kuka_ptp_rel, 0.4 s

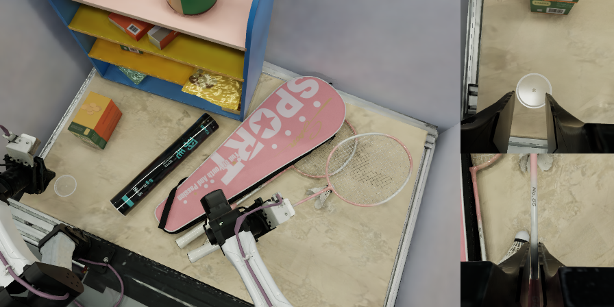R joints 50 96 71 -67 56 90, 278 -164 136, 60 -56 -57, -66 -75 3, 7. L joints 65 54 43 -53 38 50, 157 448 135, 70 6 -71, 10 -100 1, 32. Camera 135 -106 1047, 27 11 -95, 39 -92 0

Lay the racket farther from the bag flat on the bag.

R: PTP_REL {A1 2.47, A2 8.99, A3 11.13, A4 0.41, A5 -0.05, A6 -2.57}
R: GRIP(0.0)
L: GRIP(32.1)
